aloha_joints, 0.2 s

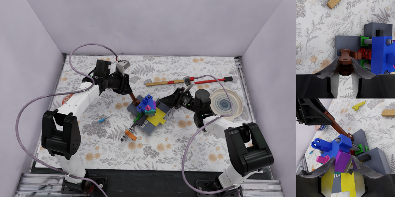R joints 17 104 46 45 -39 38, 391 -55 140, 54 82 -18, 51 -49 -71, 31. L joints -12 113 87 -27 34 4, 445 121 126, 39 -64 -66, -55 -74 39, 18. Camera -5 10 909, 46 2 -89, 2 -100 0
[-0.205, 1.969, 1.517, -0.466, 0.595, 0.069, 0.19, 0.296, 1.817, 0.803, 0.786, -0.675, 0.665, 0.33]

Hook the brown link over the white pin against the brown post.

[-0.317, 1.863, 1.418, -0.397, 0.361, 0.123, 0.00, 0.296, 1.817, 0.803, 0.786, -0.675, 0.665, 0.33]
